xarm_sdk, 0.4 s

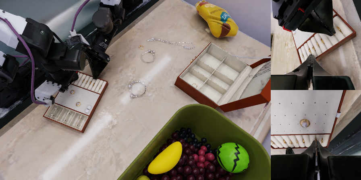R 143 -148 34, -1 0 -100, -94 -35 1, 1. L 192 -90 41, 17 -91 -39, -79 11 -60, 0. Camera 543 -255 622, -30 34 -89, 75 66 0
right.set_servo_cartesian([143.1, -147.6, 34.0, 179.5, 0.4, -69.4])
right.set_gripper_position(8)
left.set_servo_cartesian([191.5, -90.3, 40.9, -122.9, -44.5, -145.1])
left.set_gripper_position(0)

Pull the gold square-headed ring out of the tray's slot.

right.set_servo_cartesian([144.2, -148.5, 55.4, 179.0, -0.2, -69.4])
right.set_gripper_position(0)
left.set_servo_cartesian([189.7, -85.6, 29.4, -125.1, -44.1, -143.1])
